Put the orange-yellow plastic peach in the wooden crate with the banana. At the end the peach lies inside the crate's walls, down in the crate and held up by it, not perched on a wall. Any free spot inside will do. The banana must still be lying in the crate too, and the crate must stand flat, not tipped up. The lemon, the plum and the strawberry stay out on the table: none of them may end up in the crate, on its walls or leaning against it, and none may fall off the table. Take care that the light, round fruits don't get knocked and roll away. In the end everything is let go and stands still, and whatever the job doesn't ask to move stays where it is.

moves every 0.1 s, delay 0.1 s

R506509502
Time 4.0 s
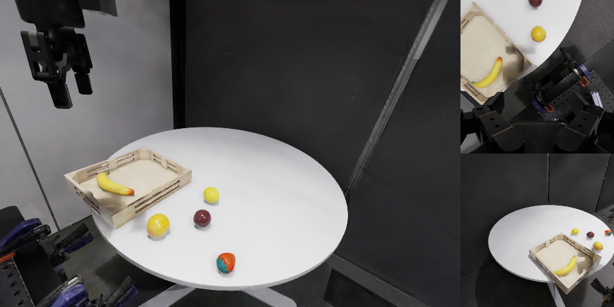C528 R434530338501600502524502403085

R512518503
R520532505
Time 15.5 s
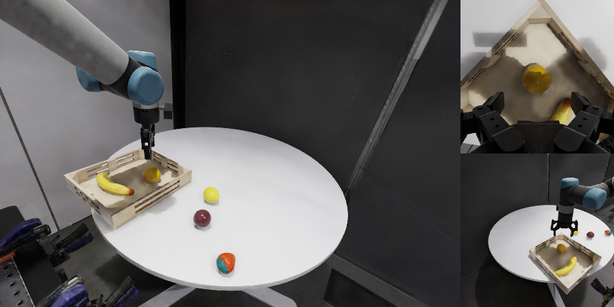C528 R439588400500600500524500403085

hold
hold
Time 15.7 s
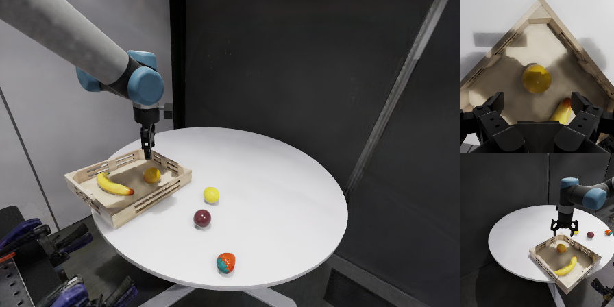C528 R439588400500600500524500403085

hold
hold
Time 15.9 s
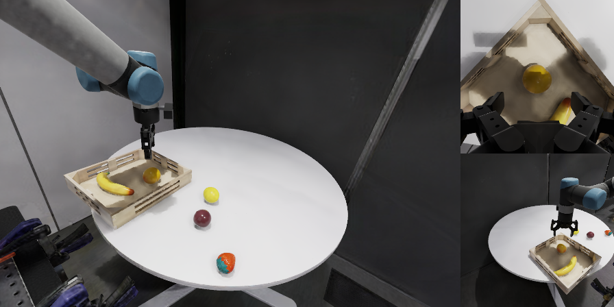C528 R439588400500600500524500403085

hold
hold
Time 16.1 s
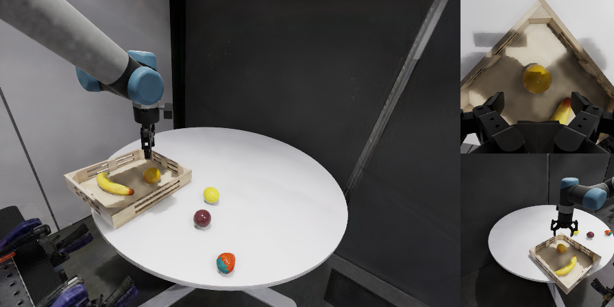C528 R439588400500600500524500403085

hold
hold
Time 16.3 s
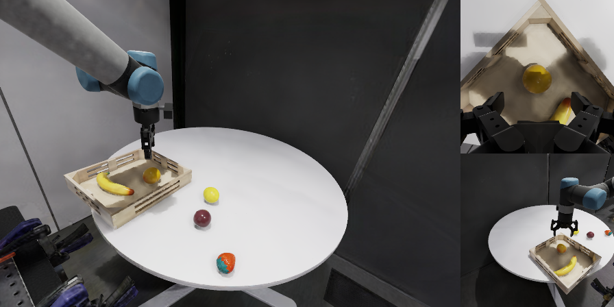C528 R439588400500600500524500403085

done
